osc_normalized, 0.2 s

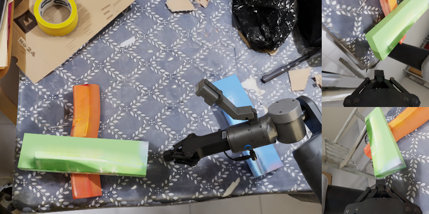R 313 -83 107, -14 89 -44, 72 -21 -66, 0. L 344 276 116, -32 -59 -74, -40 -62 67, 0. Camera 160 -1 883, 32 -9 -94, -4 -100 8

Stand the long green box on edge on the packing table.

[0.001, -0.001, 0.000, 0.000, 0.000, 0.000, 1.00, -0.003, -0.001, -0.001, -0.003, 0.003, 0.001, 1.00]
